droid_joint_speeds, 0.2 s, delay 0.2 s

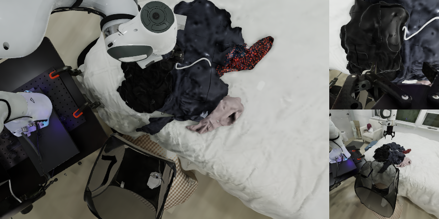R joints 5 17 -22 -115 9 131 111, 584 -158 376, 3 1 -100, 71 -70 1, 87. Camera 476 -345 1136, 2 3 -100, 84 -54 0

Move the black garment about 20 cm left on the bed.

[0.03, 0.11, 0.04, 0.17, 0.03, -0.05, 0.06, 0.00]
